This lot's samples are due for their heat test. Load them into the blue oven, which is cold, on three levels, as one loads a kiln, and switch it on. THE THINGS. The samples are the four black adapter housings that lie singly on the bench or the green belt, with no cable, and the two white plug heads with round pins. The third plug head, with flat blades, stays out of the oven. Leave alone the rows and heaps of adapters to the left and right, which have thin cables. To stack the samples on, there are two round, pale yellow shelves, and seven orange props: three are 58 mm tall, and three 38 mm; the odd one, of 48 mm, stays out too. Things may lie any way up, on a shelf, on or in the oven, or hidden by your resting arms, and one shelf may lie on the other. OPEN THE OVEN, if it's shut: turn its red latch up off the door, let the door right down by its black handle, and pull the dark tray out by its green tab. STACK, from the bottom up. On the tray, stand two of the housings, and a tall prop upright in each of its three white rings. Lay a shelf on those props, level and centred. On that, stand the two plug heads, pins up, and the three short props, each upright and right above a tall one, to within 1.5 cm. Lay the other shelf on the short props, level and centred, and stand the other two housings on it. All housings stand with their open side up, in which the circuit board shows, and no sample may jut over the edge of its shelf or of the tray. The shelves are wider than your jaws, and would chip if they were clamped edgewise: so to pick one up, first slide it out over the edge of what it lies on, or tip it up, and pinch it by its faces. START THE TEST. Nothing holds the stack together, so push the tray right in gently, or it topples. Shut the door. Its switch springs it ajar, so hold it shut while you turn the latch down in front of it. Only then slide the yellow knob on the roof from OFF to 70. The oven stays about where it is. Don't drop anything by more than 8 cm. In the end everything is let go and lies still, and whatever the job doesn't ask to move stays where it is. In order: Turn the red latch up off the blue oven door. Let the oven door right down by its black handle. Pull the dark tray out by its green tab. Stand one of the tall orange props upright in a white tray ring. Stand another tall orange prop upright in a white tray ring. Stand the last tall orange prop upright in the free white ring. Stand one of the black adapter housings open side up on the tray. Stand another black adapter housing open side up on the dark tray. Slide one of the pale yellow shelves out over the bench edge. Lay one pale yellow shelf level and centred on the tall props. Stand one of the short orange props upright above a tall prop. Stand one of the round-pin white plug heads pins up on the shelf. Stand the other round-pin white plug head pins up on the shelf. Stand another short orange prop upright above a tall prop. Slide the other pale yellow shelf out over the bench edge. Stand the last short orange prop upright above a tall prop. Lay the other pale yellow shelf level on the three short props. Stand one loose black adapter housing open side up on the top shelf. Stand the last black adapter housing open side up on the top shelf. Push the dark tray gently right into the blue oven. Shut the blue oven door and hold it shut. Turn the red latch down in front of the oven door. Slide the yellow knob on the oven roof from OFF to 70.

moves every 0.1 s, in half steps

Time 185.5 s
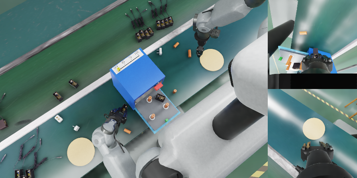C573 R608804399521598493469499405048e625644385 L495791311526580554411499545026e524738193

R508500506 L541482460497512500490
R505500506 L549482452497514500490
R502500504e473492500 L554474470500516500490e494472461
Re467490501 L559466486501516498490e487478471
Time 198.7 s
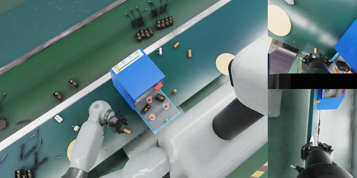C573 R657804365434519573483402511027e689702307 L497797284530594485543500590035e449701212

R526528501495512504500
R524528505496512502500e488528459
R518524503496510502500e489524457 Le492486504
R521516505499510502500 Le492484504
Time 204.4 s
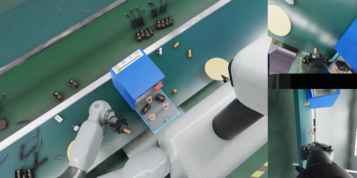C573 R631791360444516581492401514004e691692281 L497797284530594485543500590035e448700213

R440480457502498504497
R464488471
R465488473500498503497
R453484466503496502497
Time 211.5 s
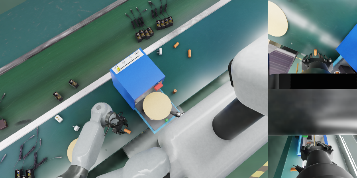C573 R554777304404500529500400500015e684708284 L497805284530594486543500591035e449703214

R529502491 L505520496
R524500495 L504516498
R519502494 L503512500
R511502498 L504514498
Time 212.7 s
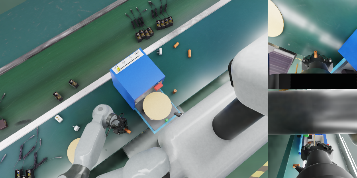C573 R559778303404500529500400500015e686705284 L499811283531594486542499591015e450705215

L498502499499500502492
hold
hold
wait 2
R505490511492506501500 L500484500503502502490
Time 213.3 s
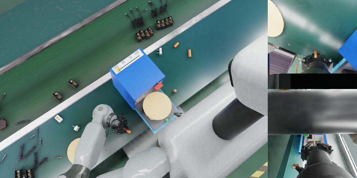C573 R559777304404500530500400501015e686705284 L498810283530594486543499590015e450705214

R508482523485512504500 L499464502504502505490
R508468533476516505500 L504458508510504507490
R508462540472518505500 L507462517515508511490
R505458538469518505500 L509470514518510513490
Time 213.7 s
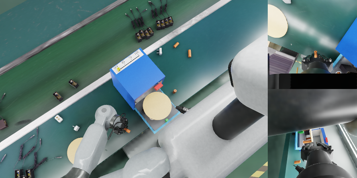C573 R561772311409503540505402518015e688700283 L498804284522597492546497589015e449701212

R501458536469516505500 L511474515521510515490
R500460537468514504500 L513478512519510514490
R500464542466512503500 L518482513519510514490
R498468540466510503500 L515484513518510516490
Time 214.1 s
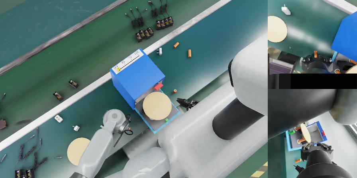C573 R561766320413512548510409541015e691692284 L498801288509599505553491585015e449699208

R497470542466508503500 L517484510517512514490
R497476542466506503500 L515484511518512516490
R497478545466502503500 L515486511519512514490
R498482548464498501508 L517486510518512513490
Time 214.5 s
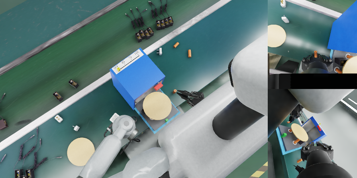C573 R561763330415524547514423563016e695685292 L499798291497598519561487578015e450698206

R497484549466494500508 L516486509517512514490
R495486551467490498511 L516486509517512514490
R497488552468488497507 L517486510517512514490
R497490552470484493510 L516486512519512514490
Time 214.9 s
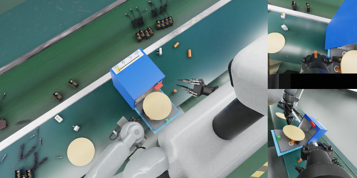C573 R562762341414536536510442581028e696674310 L499796294487594532569485571015e451699205

R495494551470480493507 L517486510518512513490
R497496555473476490511 L517486507515512513490
R504498560477476488508 L515484511517512514490
R508500567479476485511e499494504 L518484513518512513490
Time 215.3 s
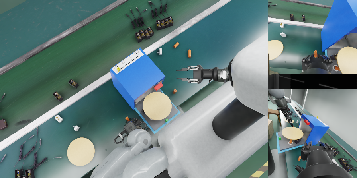C573 R562763351413548512492462592040e695664324 L500792297479586546577485563015e452700203

R509502573480476483507e496514512 L519484511518512513490
R505494585487478483510 L518480513518512513490
R504496584490476480507 L519478511516514512490
R503496578490476476511 L519470508518514513490
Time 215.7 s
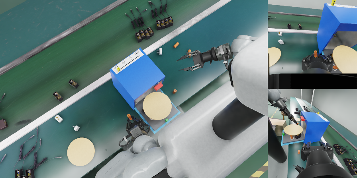C573 R564764364421561491472478593052e692667332 L502787301475576560584486553015e454701202

R501498577494476474507 L519466508519514511490
R497498572495478472505 L519464504516514512490
R500500569497480470500 L520460507518514513490e508494481
R495500565499482470500 L524464508517514510490e508498481
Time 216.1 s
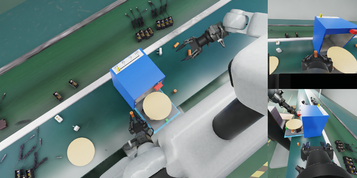C573 R566764377438575477456491589058e683667349 L506780303475565572590489542015e454700199

R494506563499486467500 L521470508517514510490
R489510556500488466500 L521472512517514510490
R487512552503490465500 L525480510516516512490
R486516547506492465500 L524480515516518512490
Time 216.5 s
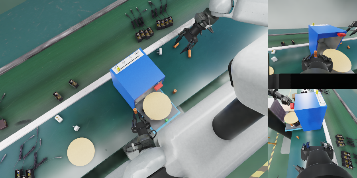C573 R566767388460588474449503586058e670664365 L510773306478552583595492530015e455700198

R484520543506496465500 L527480517516518509490
R481526536506500465500 L526478521516518509490
R481530533509502464500 L528478523514520508490
R480536528509506464500e397472557 L532478528513522507490
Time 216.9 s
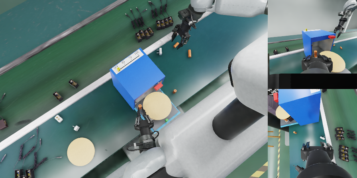C573 R564773396483596479454511588058e652661378 L516768311488541591599495515015e455699198

R476538522509510467500e391472552 L532476531513522507490
R474542523511514468500 L534478532508524506490
R472546519512516469500 L535482533506526505490
R469552512513518472500 L530490537506524502490
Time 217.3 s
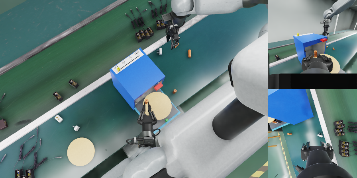C573 R558782400500599485469514594058e630655386 L524764317504535594600498497015e454699200

R477550518515520472500 L529498538503524502490
R489522522513508482500 L513502527502514501490
R493520517512506487500 L508510526502508501490e506516505
R488526513510516490500e409478489 L514522525500508500490e510526507
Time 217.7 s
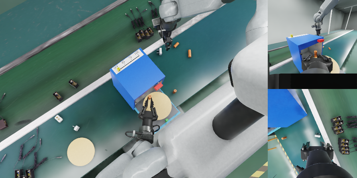C573 R555788402510599492482510598058e605645387 L528766322514534593599499486015e453701202

R489528509509514487500e405484485 L511524525501508498490
R492516511509508491500 L506518516
R494516508506508495500 L500506510
R498518503505510496500e457498491 L501500506
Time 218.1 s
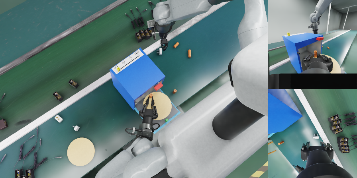C573 R552792404514599496491505599058e593644385 L529769324517534593599498483015e454703204

R498518503505508496500e452496488 L499498504
R499514504506506495500 L498498503
R497512508505506496500 L499498504
R496514502502508497500e459500488 L499498504
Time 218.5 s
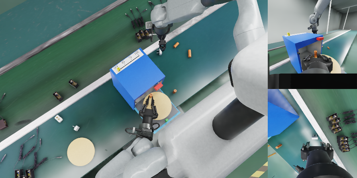C573 R551795405515599498497502600058e587644383 L529769324516534593599498483015e454704204

R496514502504508498500e451496482
R501506506505502496500
hold
hold
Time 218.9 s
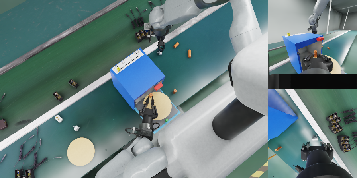C573 R550796405516599500499501600058e581644381 L529769325516533593599498483015e454704204

R503500502
R503500502
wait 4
L501506498
L501512498
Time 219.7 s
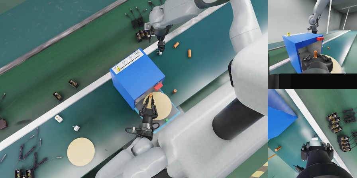C573 R550796405516599500499500600058e581644381 L529769325516533593599498483015e454704204

L500514497
L502512497
L502512497
L502508497500502500514
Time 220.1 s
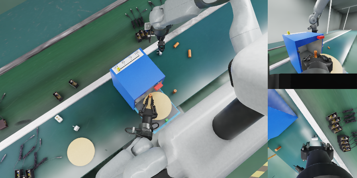C573 R550796405516599500499500600058e581644381 L529771325516533593599498483016e455705204

L504504495497502500511
L502502497498500499508
hold
hold
